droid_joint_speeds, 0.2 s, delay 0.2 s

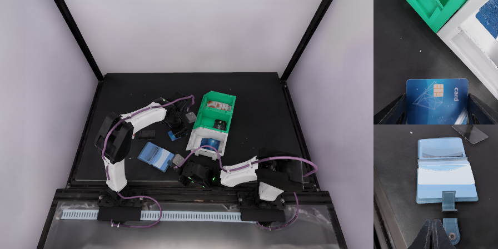R joints 79 92 31 24 16 12, 120 66 72, 42 70 -58, 86 -51 0, 0. L joints -35 109 79 -47 9 23, 313 52 79, 9 -26 -96, -86 -51 5, 53. Camera -182 -3 965, 51 3 -86, 2 -100 -2

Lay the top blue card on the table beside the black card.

[0.00, 0.00, 0.00, 0.00, 0.00, 0.00, 1.00, 0.35, 0.17, 0.02, -0.13, 0.18, 1.04, 0.45]
